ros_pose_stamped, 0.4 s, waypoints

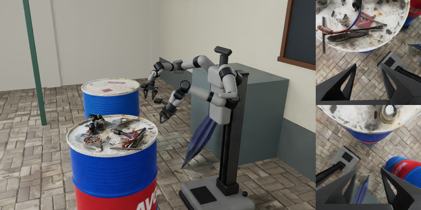R 503 -255 136, 19 17 -97, 64 -77 0, 62. L 557 201 141, 32 -34 -88, -71 -70 1, 62. Base. Camera 1121 1698 824, -31 -89 -34, -94 33 0
right_pose: {position: {x: 0.5035, y: -0.2550, z: 0.1361}, orientation: {x: -0.932, y: -0.339, z: -0.120, w: 0.045}}
right_gripper: {position: 0.0620}
left_pose: {position: {x: 0.5568, y: 0.2015, z: 0.1411}, orientation: {x: 0.896, y: -0.372, z: 0.222, w: 0.099}}
left_gripper: {position: 0.0616}
base: {forward: 0.0000, left: 0.0000, turn_left: 0.000}

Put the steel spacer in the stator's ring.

right_pose: {position: {x: 0.5035, y: -0.2551, z: 0.1361}, orientation: {x: -0.932, y: -0.339, z: -0.120, w: 0.045}}
right_gripper: {position: 0.0617}
left_pose: {position: {x: 0.5567, y: 0.2015, z: 0.1410}, orientation: {x: 0.896, y: -0.373, z: 0.222, w: 0.100}}
left_gripper: {position: 0.0618}
base: {forward: 0.0203, left: 0.0003, turn_left: 0.004}
